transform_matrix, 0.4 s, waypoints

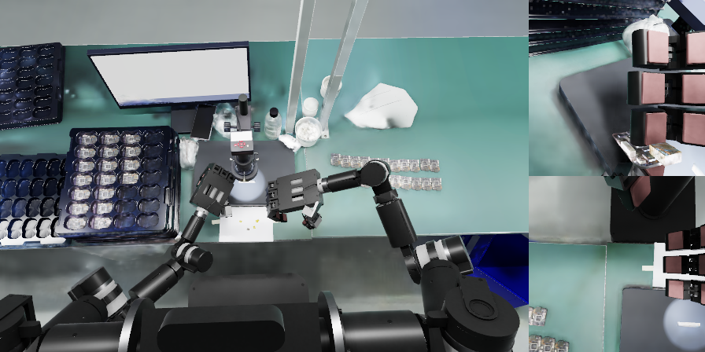R 368 -186 217, -78 30 -54, 62 45 -65, 71, tips -29 89 164, -14 164 189, -20 188 165, -18 207 137. L 541 91 34, 23 -68 -69, -96 -28 -3, 0, tips -14 -101 156, -23 -89 112, -29 -107 89, -29 -126 65. Camera 60 -48 1466, 34 -2 -94, -4 -100 1
right matrix: -0.049 0.619 -0.784 0.368 0.842 0.447 0.301 -0.186 0.537 -0.645 -0.544 0.217; gripper: 0.071; thumb: -0.029 0.089 0.164; index: -0.014 0.164 0.189; middle: -0.020 0.188 0.165; ring: -0.018 0.207 0.137
left matrix: 0.174 -0.958 0.228 0.541 -0.671 -0.285 -0.684 0.091 0.720 -0.034 -0.693 0.034; gripper: 0.000; thumb: -0.014 -0.101 0.156; index: -0.023 -0.089 0.112; middle: -0.029 -0.107 0.089; ring: -0.029 -0.126 0.065

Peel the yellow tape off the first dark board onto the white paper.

right matrix: -0.048 0.619 -0.784 0.368 0.842 0.447 0.302 -0.187 0.538 -0.645 -0.542 0.217; thumb: -0.029 0.089 0.165; index: -0.015 0.163 0.188; ring: -0.018 0.207 0.136
left matrix: 0.176 -0.958 0.227 0.546 -0.671 -0.286 -0.685 0.091 0.721 -0.032 -0.692 0.033; middle: -0.030 -0.107 0.088
